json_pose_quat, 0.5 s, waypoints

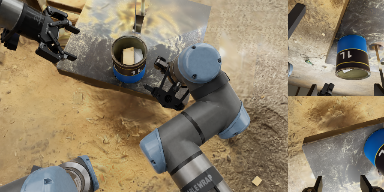R 455 -8 798, 22 9 -97, 22 97 14, 62. L 441 274 858, 8 -74 -66, 94 27 -19, 88. Camera 167 28 1586, 25 4 -97, 28 -96 4
{"right": {"position": [0.455, -0.008, 0.798], "rotation": [0.106, 0.118, 0.986, 0.059], "gripper": 0.062}, "left": {"position": [0.441, 0.274, 0.858], "rotation": [0.268, 0.519, 0.750, -0.310], "gripper": 0.088}}

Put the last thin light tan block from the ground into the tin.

{"right": {"position": [0.416, -0.103, 0.761], "rotation": [0.112, 0.277, 0.950, 0.094]}, "left": {"rotation": [0.267, 0.519, 0.750, -0.311]}}
